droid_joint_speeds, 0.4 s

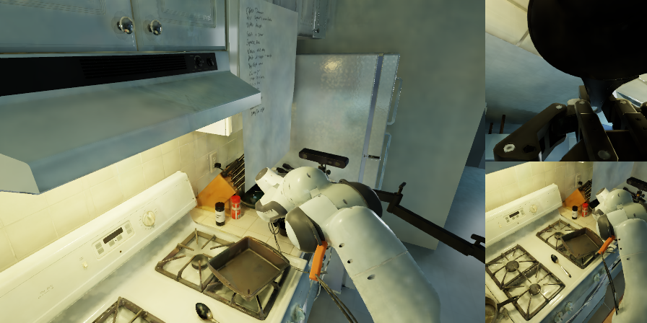R joints -34 56 -22 -69 -25 119 107, 391 -662 47, -49 -42 -77, 64 -77 1, 19. Camera 175 351 763, 43 -81 -39, -88 -47 0

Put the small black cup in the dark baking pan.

[0.15, -0.29, -0.03, -0.17, -0.02, -0.14, -0.01, 1.00]
